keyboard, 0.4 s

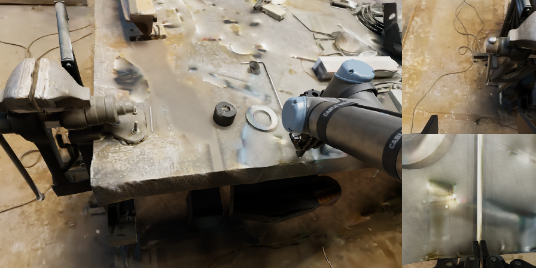R 412 689 466, 1 100 -7, 99 0 11, 5. L -454 337 169, -16 88 45, 95 0 33, 88. Camera 712, 12 80 58, 99 -15 0

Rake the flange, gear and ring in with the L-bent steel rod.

R> a2 f2 w3 i1 x5
